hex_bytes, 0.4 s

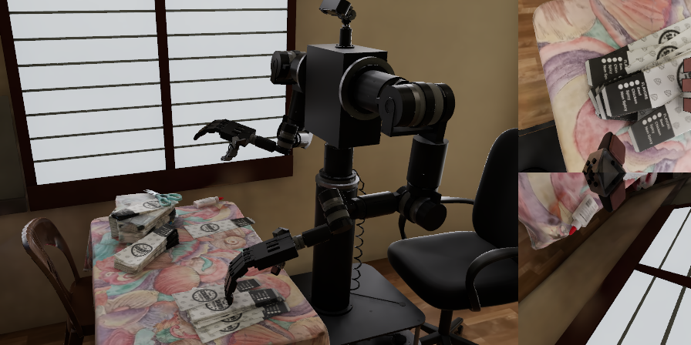R -179 718 2223, -87 38 -32, -35 0 94, 117, tips -37 84 167, 68 210 227, 65 238 202, 65 258 170. L 27 893 1425, -44 55 71, 51 -50 70, 117, tips -32 -92 163, 53 -217 211, 48 -243 186, 46 -260 153. Camera 957, 0 34 94, 100 0 0

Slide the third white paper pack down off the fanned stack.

8008008008008008000008008008008008008008008008008008008008908388EB8008008000AD800800800800800800800800800800800800
